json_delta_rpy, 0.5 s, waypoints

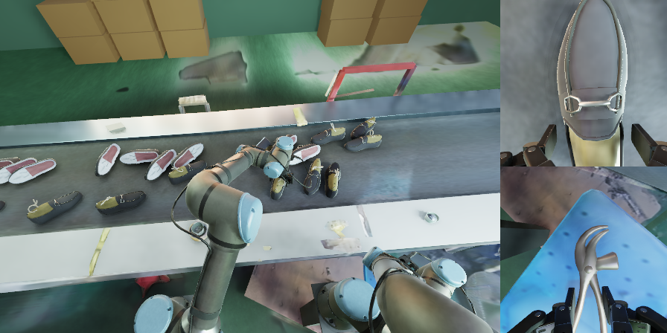R 29 -566 -17, 0 0 -100, 37 -93 0, 35. L 583 -177 4, 0 0 -100, -47 -88 0, 88. Camera -69 3 978, 63 -2 -78, -8 -100 -3

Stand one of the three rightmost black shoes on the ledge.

{"right": {"position": {"x": 0.5, "y": 0.0, "z": -18.9}, "rotation": {"roll": 0.0, "pitch": 0.0, "yaw": 0.1}, "grip": 0.00}, "left": {"position": {"x": -0.3, "y": 0.6, "z": -9.1}, "rotation": {"roll": 0.0, "pitch": 0.1, "yaw": 0.1}, "grip": 0.54}}
